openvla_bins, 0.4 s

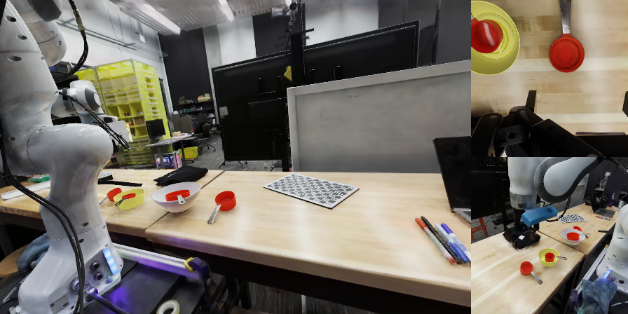R -570 28 928, 15 95 27, -90 2 44, 88. Camera 339, -13 -97 -23

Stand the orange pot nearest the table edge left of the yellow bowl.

129 129 128 128 128 128 254
